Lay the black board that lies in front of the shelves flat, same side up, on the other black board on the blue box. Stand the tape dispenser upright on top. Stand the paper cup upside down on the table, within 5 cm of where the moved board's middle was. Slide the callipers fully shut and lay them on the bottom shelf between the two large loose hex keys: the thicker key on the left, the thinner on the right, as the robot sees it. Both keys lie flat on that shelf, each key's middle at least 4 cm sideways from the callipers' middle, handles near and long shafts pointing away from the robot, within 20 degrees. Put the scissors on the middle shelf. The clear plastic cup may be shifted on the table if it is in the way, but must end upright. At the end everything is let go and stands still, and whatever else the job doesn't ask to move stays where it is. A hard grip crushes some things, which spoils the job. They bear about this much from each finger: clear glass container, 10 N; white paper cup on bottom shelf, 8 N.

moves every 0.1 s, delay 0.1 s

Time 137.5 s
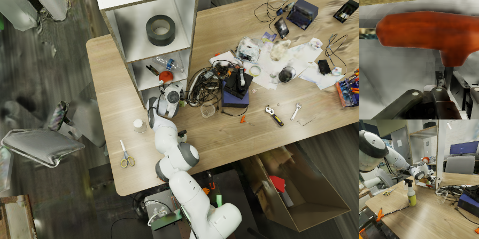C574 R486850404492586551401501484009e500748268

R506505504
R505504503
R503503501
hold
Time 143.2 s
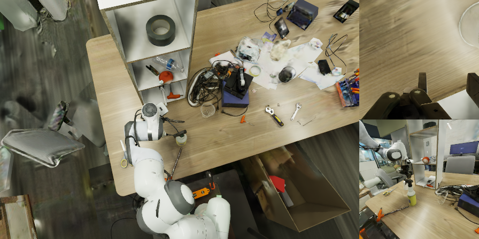C574 R465817335497599512402495517042e491697224

R504491463499507499500
R507494463501507499500e520477478
R510496460502508499500e523476475
R507495470502507500500
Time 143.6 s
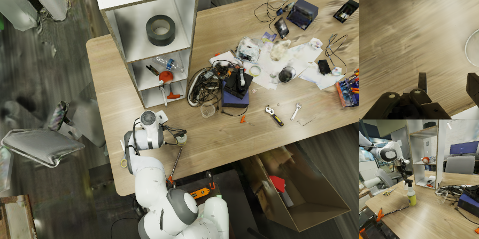C574 R466816322499600510402497522042e494692217

R508498469504506500500
R511500469506506499500
R514504465508506498500
R509501474506505499500
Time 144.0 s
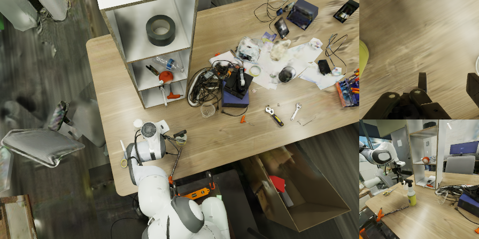C574 R469818311502599512403498524042e497687211

R509503474507505499500
R511505475508505499500
R515507472510505499500
R510504480508505500500
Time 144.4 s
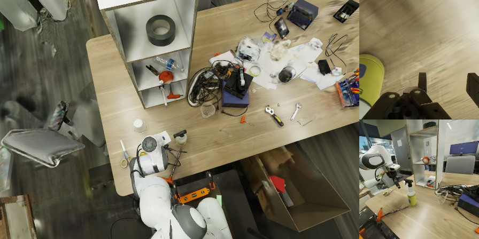C574 R473822301505598518403500526042e499685204

R510505479508505500500
R510505479509505500500
R512507475510505500500
R508503483508505500500
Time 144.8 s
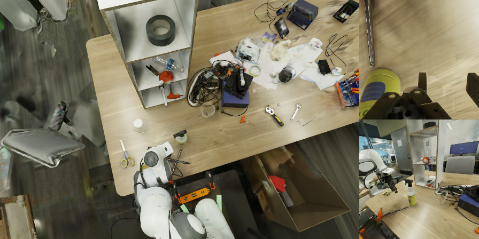C574 R478827291508597524404501527042e500684198

R508504482509505500500
R509505482510506500500
R512508478512506499500
R508505486510505499500
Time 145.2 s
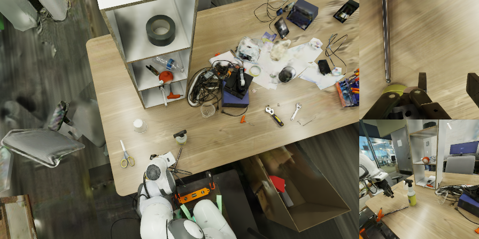C574 R481831280509595528404501528042e500685193

R509506485511505499500
R509507484512506499500
R511509480513506498500
R507505487512505499500
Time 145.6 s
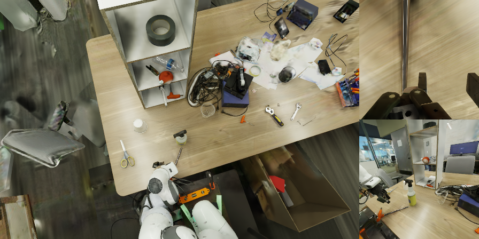C574 R486835271512593534404502529042e498686187

R506505490512505499500
R505504493511505499500
R504505493510505500500
R502504495510504500500
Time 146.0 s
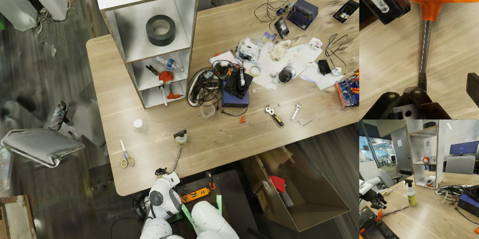C574 R490839263515591539405503530042e496690179

R501503497509504501500
R499501501508504501500
R497500502508504502500e492517476
R496499503507504502500
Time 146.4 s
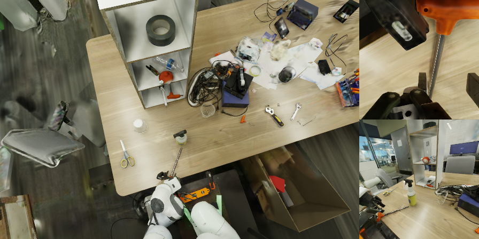C574 R493841258517589543405504531042e494693174

R494500503507503502500
R493500503506502501500
R494501503506503501500
R493500504506503502500
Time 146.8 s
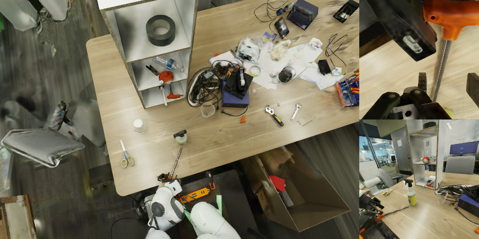C574 R494841256518587546405503532042e494695170

R493500504505504502500
R493500506504504502500
R493499507504504502500
R493500507503504503500
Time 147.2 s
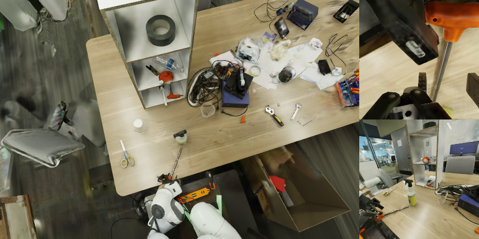C574 R494841256518586547405503531042e493697167

R492500506503504503500
R491500505503503502500e496508493
R492500505502502502500
R495500504
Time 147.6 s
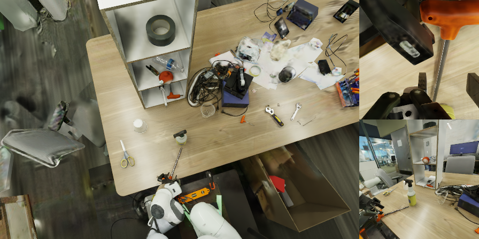C574 R493841257518586548406501534042e493698166

R498500503e498503497
Re499502499
hold
hold
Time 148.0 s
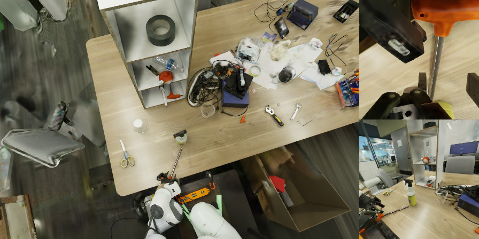C574 R492841258518585550406499535042e492699165

R501502498
R502502498
R501502498
hold
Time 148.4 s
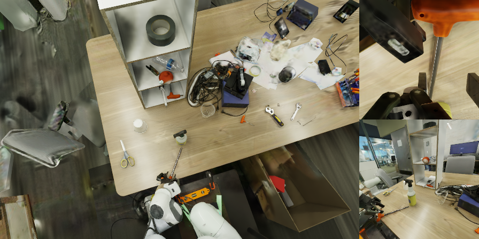C574 R492841258518585550406500534042e492699165

hold
hold
hold
hold
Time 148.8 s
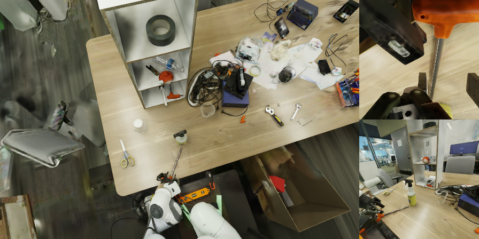C574 R492842257518585549406500534042e491699166

hold
R502503504498500501500
R504506508496501501500
R504508514494501503500
R501508518492501505500e492477590
R499508518491500506500
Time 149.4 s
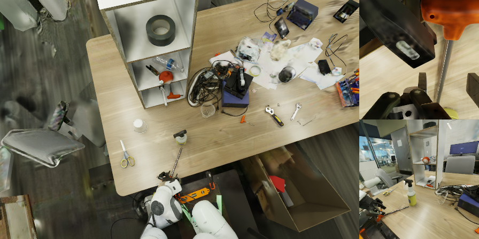C574 R495845259520587546407503536042e488699175

R497507517491500507500
R496508513492500507500
R496509508494499506500
R496512503496498505500
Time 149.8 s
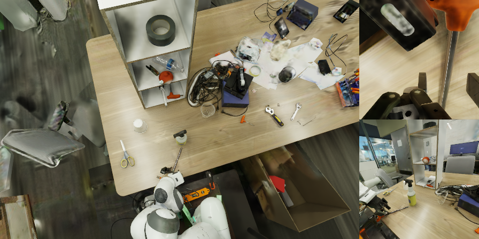C574 R497849265518591537407503538042e486696200

R496514500498498504500
R497515497499499503500
R498516497
R498513497
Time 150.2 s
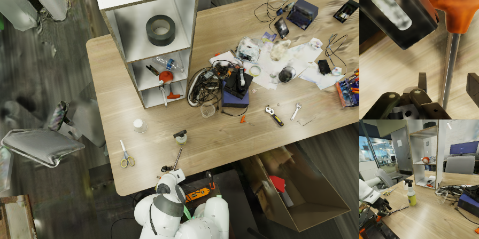C574 R497853266515593533407502537042e487696211

R498510497
R498507498
R498504498
R498503498
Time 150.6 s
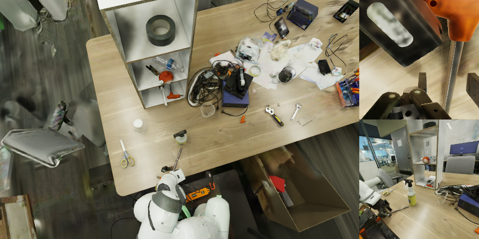C574 R497855266515593533407502537042e485698213

R498502499
R499502498501500501460
R501501498501500500460
R502500498501500500461
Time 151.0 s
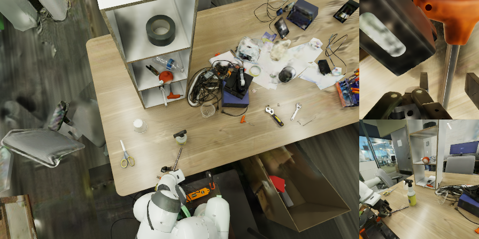C574 R496856266514593534407501536035e484699213

R502499499501500500471
R501499499500500500479
R501499498500500500488
R501499498500500500489
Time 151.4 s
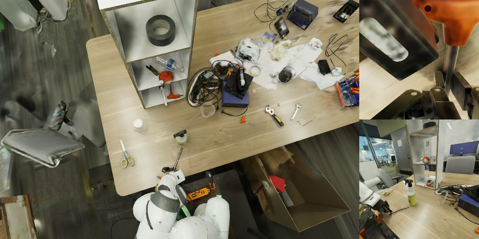C574 R496856266514593535407500537011e484699213

R501499498500500500489
R501499499500500500489
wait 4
R492497499
R485494499
R476494499
R469495500
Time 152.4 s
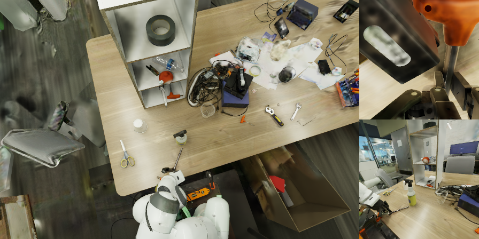C574 R495856265514592536407500536011e483699211

R465492501
R464488502
R473476505498497500490
R481464506498493500490
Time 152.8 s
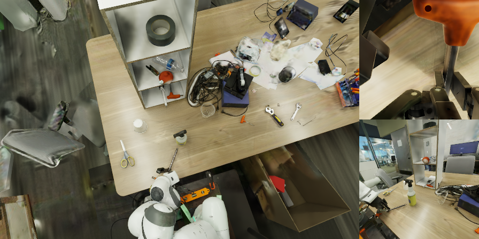C574 R487854265514592537407500536011e483698201

R488457505497487501490
R493455501496483501490
R497463496495484501490
R499472492494486501490
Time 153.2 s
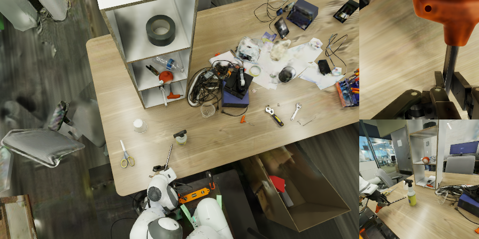C574 R483842269511591541403500525011e489693192

R498484491494491501490
R497492492495494501490
R496496494496496501490
R496498497496497501490
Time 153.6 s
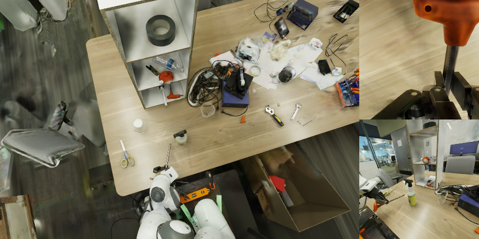C574 R484837268507592540401500517011e496687191

R496498499497498501490
R495497499497498501490
R496498500497499501490
R496498500
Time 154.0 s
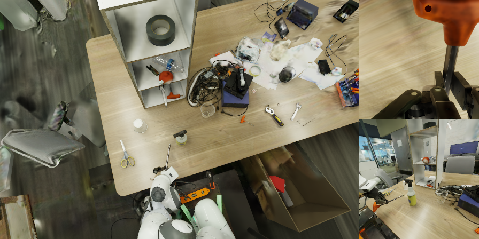C574 R484837267506592538401501515011e498686192

R496499499
R497500500
R498500500
hold
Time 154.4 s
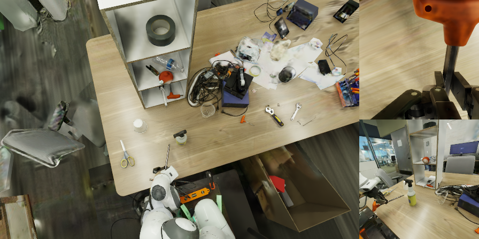C574 R483837267505593536401500514011e500685193

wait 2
R500501502
R501501502
R501501502
R501501502
R501501502
R501501502
hold
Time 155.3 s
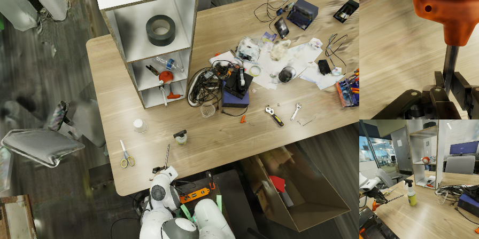C574 R483837267505593536401500514011e499685193

hold
hold
hold
hold
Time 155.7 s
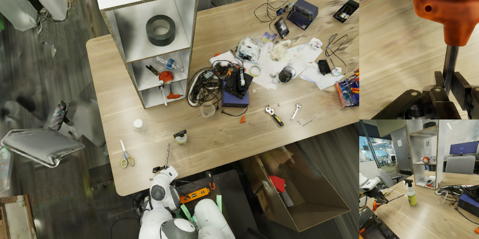C574 R483837268506593537401500514011e499685193

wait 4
R498496508500499500490
R496492516499497499490
R493486529498494499490
R489481538498491498490
R488479541497490498490
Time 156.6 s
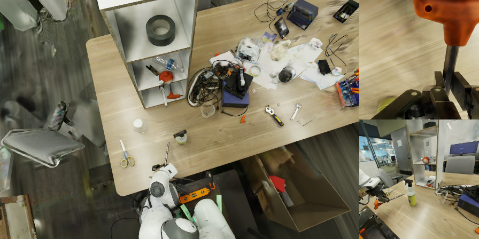C574 R482835272506593536401501513011e499685193

R486478541497489498490
R486478540497488498490
R486478540497488498490
R490484529497490499490
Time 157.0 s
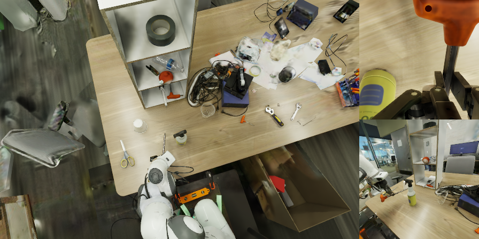C574 R478829285504594534400502505011e501684196

R490483531497491498490
R490482533496490498490e504498513
R488479539496489498490
R491483532497491499490
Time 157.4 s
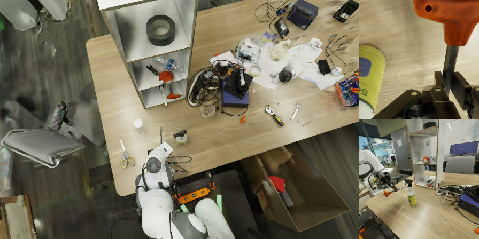C574 R475824294503595532400503498011e501684199

R492482534498491498490
R491482535497490498490
R489480539497489497490
R491484532498491498490
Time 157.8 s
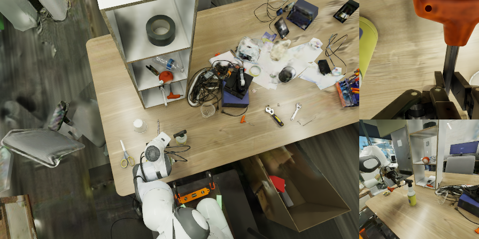C574 R473819305501596529400504491011e502684204

R491483534498490498490
R490483535497490497490
R488481540497489497490
R490484533498491497490
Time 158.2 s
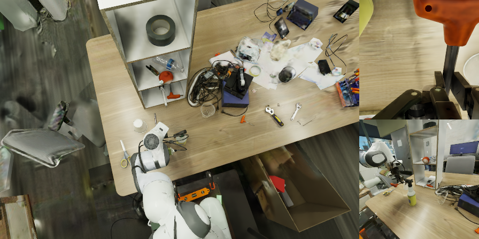C574 R470814314499596527401504484011e502684209

R491485536499491497490
R491487538499490497490
R490487544499489497490
R493490536500491497490
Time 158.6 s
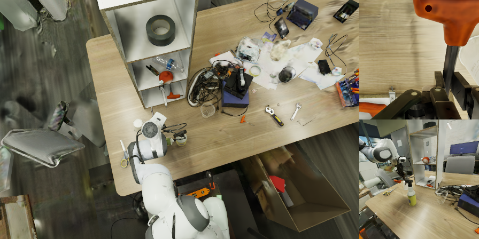C574 R467810325498597525403504477011e500686214

R494497539502492498490
R494503541503492499490
R493508546504491500490e489519532
R495507538503493500490e492516526
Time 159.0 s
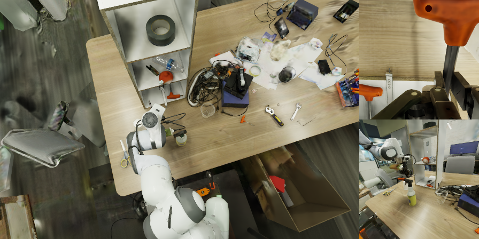C574 R466809335496597526405504470011e498689221

R498513538506494501490
R498518538509494503490
R499524541511494504490
R500519533509495503490
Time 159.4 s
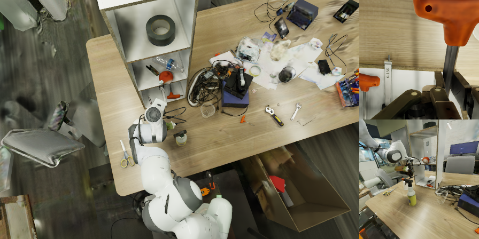C574 R466814345493595529406503466011e496694229

R502523532510497503490
R502524532512497504490
R502529533513497505490
R503521527511497503490
